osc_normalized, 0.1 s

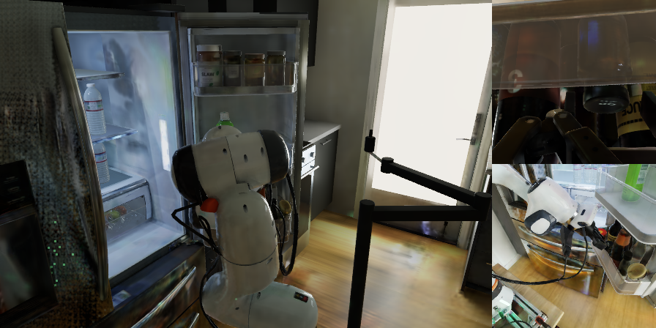R 408 -360 160, 45 -51 -74, 74 67 -1, 57. Camera -406 456 789, 65 -68 -34, -72 -69 0

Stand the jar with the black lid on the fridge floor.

[0.012, -0.014, -0.017, 0.000, 0.000, 0.000, -0.32]
